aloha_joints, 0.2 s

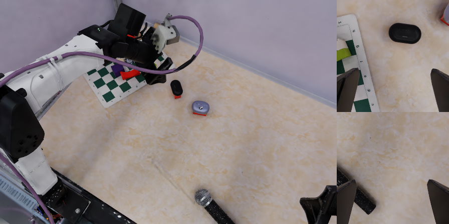R joints -8 72 80 -59 -25 -26, 311 -293 271, 61 34 -72, 46 -89 -3, 87. L joints -4 109 94 -34 24 25, 488 220 166, 55 -44 -71, -61 -79 2, 86. Camera 142 -5 753, 35 19 -92, 49 -87 1
[-0.063, 1.909, 1.644, -0.600, 0.417, 0.430, 0.99, -0.145, 1.258, 1.401, -1.031, -0.433, -0.445, 1.00]

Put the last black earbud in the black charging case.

[-0.045, 1.854, 1.614, -0.633, 0.376, 0.404, 1.00, -0.145, 1.258, 1.401, -1.031, -0.433, -0.445, 1.00]
